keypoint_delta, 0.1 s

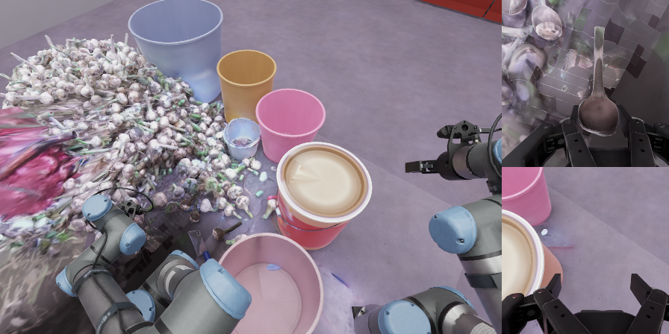R 493 647 442, 2 87 50, 100 -1 -2, 87. L -442 986 339, 0 100 0, 97 0 -23, 51. Camera 1083, -1 82 57, 100 1 0

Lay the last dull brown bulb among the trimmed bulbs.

L554499524460499503542500497
